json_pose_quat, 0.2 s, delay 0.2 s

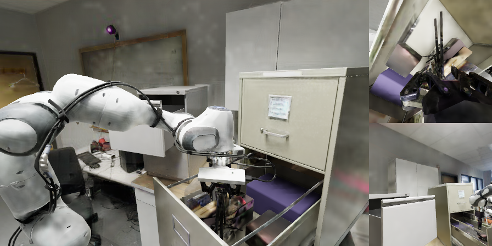R 396 -341 325, 8 1 -100, -34 94 -1, 62. Camera -150 -576 768, 80 55 -25, 56 -83 -4
{"arm": {"position": [0.396, -0.341, 0.325], "rotation": [0.039, -0.171, 0.985, 0.000], "gripper": 0.062}}

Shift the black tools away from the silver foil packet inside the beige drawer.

{"arm": {"position": [0.399, -0.336, 0.295], "rotation": [0.078, -0.180, 0.981, 0.014]}}
